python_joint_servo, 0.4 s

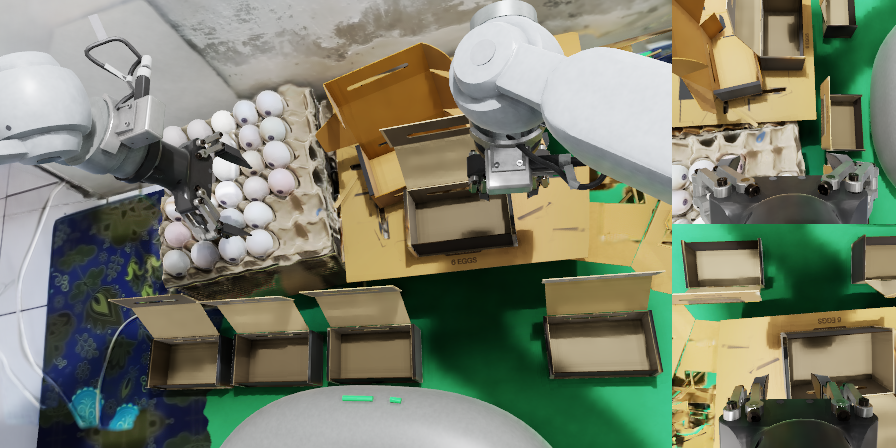R joints 14 47 -64 93 -32 39 -66, 464 -164 262, 2 5 -100, -7 100 4, 48. L joints 111 55 -51 -108 -75 18 26, 426 164 361, 7 -27 -96, -99 -14 -3, 96. Camera 161 -203 1006, 32 33 -89, 10 -94 -32
right.servo_j([0.237, 0.815, -1.112, 1.624, -0.553, 0.681, -1.143])
right.gripper.move(0.048)
left.servo_j([1.944, 0.957, -0.882, -1.879, -1.317, 0.317, 0.448])
left.gripper.move(0.096)

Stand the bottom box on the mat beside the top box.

right.servo_j([0.230, 0.831, -1.142, 1.621, -0.624, 0.713, -1.116])
right.gripper.move(0.037)
left.gripper.move(0.097)
